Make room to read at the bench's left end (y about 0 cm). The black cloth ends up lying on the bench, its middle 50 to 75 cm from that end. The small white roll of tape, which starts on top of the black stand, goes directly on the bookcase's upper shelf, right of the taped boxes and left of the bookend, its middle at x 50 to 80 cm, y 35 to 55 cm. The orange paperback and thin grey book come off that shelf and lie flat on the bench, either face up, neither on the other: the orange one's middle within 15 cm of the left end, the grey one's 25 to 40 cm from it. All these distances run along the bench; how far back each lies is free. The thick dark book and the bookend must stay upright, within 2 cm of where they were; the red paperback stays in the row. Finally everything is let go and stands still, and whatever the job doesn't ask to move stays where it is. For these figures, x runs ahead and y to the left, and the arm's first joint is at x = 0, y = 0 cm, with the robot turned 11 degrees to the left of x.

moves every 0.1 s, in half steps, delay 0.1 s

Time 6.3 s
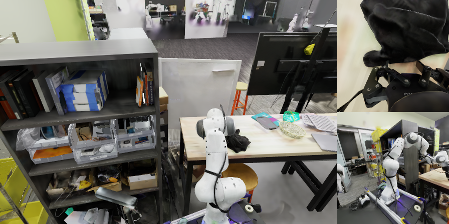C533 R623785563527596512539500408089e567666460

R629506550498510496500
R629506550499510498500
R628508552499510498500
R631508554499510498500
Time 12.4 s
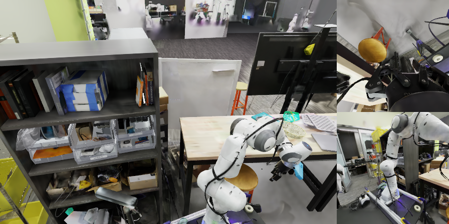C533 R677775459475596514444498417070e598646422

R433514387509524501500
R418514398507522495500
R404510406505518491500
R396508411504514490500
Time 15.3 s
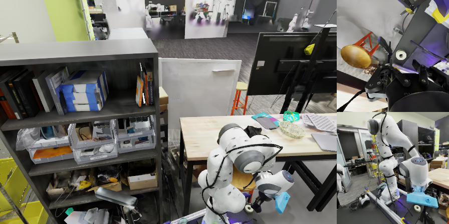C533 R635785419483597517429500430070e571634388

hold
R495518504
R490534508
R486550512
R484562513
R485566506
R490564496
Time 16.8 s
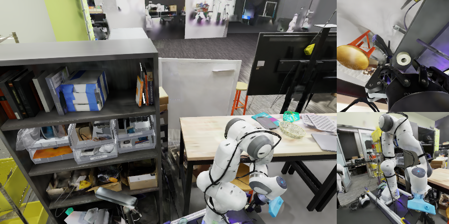C533 R631800422481596518428499430070e585637406

R506510493498496494500
R504510494498496494500
R502510495
R500508494
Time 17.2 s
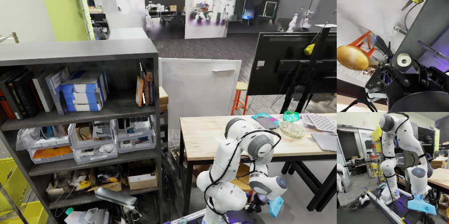C533 R632800422482597518429500430070e586637407

R498506494
R498502496
hold
hold
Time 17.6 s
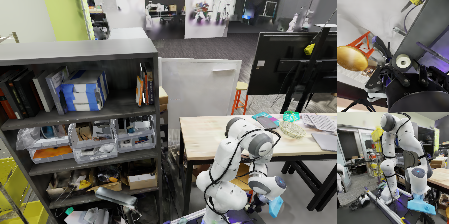C533 R632801421483597516430499429070e587638409

hold
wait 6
R501498502502502499460
R501498502502502499460
R501498502502502499460
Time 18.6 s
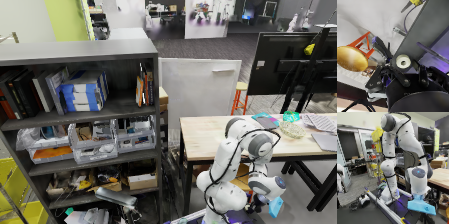C533 R632801421483597516429499429062e587638409

R501498502502500499460
R501498502500500500460
R501498502500500500460
R501498502500500500460
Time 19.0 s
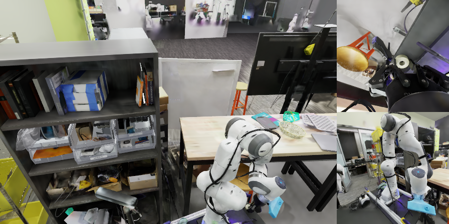C533 R632801421483597516429499429047e586638408

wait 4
R502468504
R505436507
R503398518
R497368534507506501490
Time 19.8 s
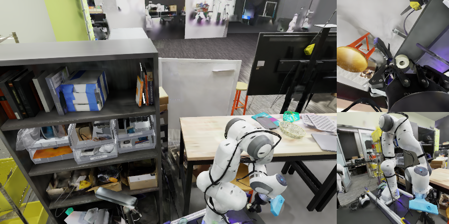C533 R634798421483598512431497428047e583637404

R479366569512512502490
R469376597512514502490
R455406630508516503490
R447436648502516504490
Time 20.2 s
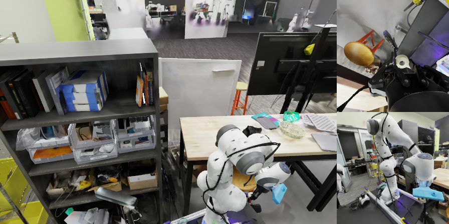C533 R634776434484597520427502431047e568635385

R443460658500516506490
R440472668499518509490
R443472669499518507490
R447470668499518507490
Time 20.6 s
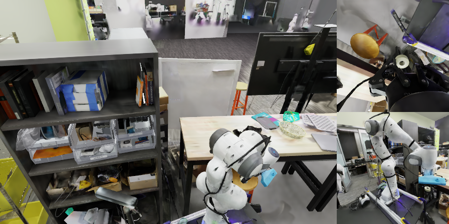C533 R626769456484596523423503436047e564635382

R431468655497518508490
R416470646497516508490
R389468623494512507490
R369466602496510506490
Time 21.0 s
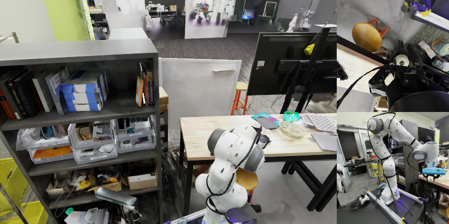C533 R615762478484595526419503441047e564635384

R348464572496506506490
R334456548498504505490
R324452520
R315450493500500506490
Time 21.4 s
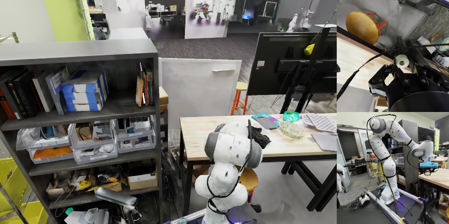C533 R595756491484596525418502442047e561635382

R314454470500498506490
R314456454500496504490
R317454447498496505490
R318454444498496505490
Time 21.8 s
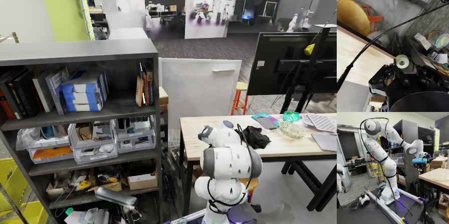C533 R568748491483595525420502440047e557639368

R323450444498496505490e492556393
R325446445e499554405
R330442446497498503490
R330436447
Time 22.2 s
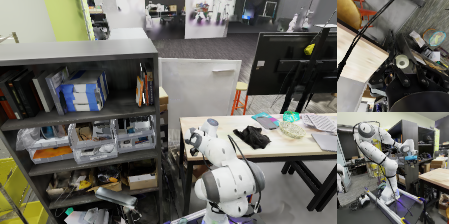C533 R539739483482595525422502437047e556647352

R329426448498498505490
R328420451498500505490
R330414452496500506490
R332410451496502506490
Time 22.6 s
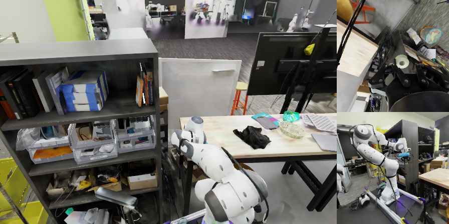C533 R516728477482594528423504436047e557653344

R335406452494502507490
R337402451494502507490
R338398451494504507490
R340394450492504508490
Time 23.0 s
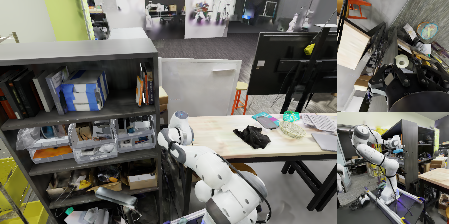C533 R496715472481594529423504437047e556654342

R342392454492504508490e485470541
R344390459492506508490e479460554
R349388470492506506490
R353386479491506504490
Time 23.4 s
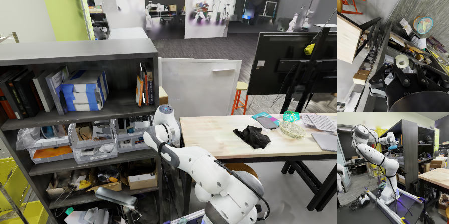C533 R474699463478592533421503438047e554654343

R355380491491508504490
R357374501493508503490
R363366514493510505490
R366360522496510506490
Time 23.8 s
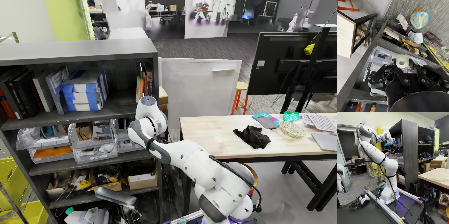C533 R454682459478591535420503441047e548650350

R380354540497512508490
R394350553498514510490
R413356562498514512490
R428360567498512512490
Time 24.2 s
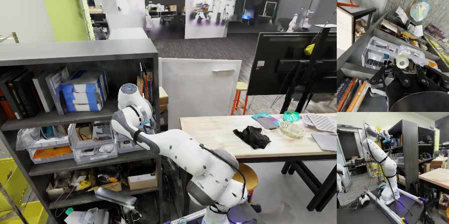C533 R436664462478589541416505445047e538646362

R446374562496510512490e472468646
R458384555496510512490e478476633
R474398541496508512490
R485408532496506512490
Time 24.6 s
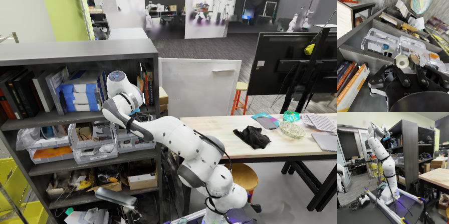C533 R425650470479587544414505449047e531644379

R499426522496506512490
R508442514498506510490
R515454509497506508490
R516460506497504508490
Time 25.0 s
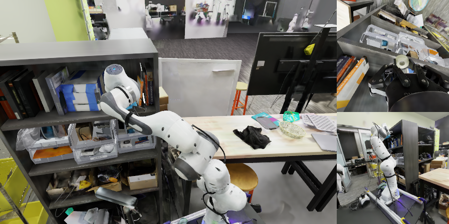C533 R423646472478587544414503450047e528644385

R516462508497504508490
R517462510497504508490
R516466508497504508490
R513476505496502506490
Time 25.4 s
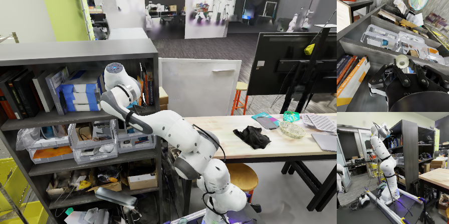C533 R424643473477586545413502451047e528643386

R507488501
hold
R496506495
R494508496
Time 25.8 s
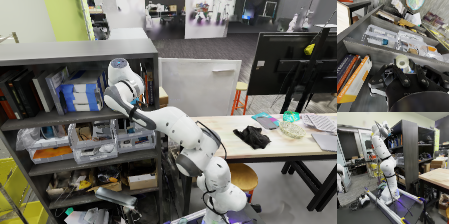C533 R426640474475587543413499452047e530642388

R497506497
R498504501
R501504502
R502504504
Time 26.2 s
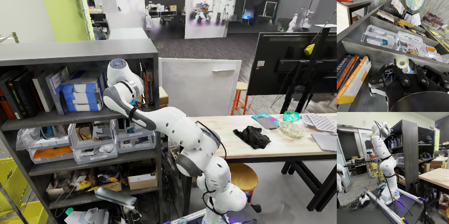C533 R425641473475587543413499451047e530642388

R502504504
R502504504
hold
hold
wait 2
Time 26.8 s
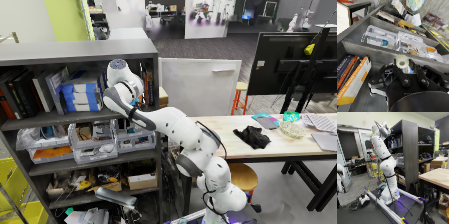C533 R425641473476587543413499452047e530642388

hold
hold
hold
hold
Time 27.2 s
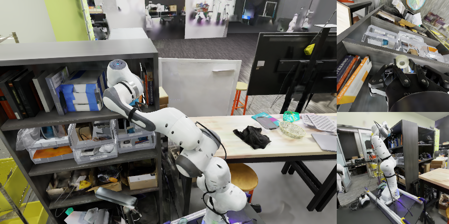C533 R425641473476587544412500452047e530642388

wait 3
R494506526
R490514554497502499490
R486524586
R483526609495504498490
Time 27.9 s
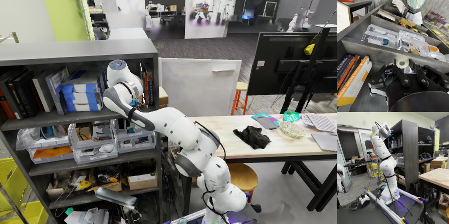C533 R425643477477587544412500453047e528643390

R479522611
R479516604497502499490
R480514582
R480512561500500496490
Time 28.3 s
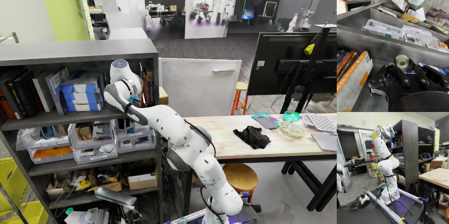C533 R423649496478588542410498457047e520648400

R481510536
R483508520
R485508506
R489508500496494502490
